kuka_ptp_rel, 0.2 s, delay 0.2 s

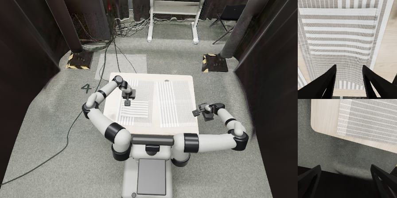R joints -77 82 -93 -96 -7 -10 -54, 324 -400 141, 1 -1 -100, 96 28 1, 89. L joints -67 45 -67 -83 -40 -58 -57, 440 173 147, 0 -1 -100, 0 100 -1, 46. Camera -177 27 1299, 47 0 -88, 3 -100 2

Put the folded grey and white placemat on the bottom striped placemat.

END
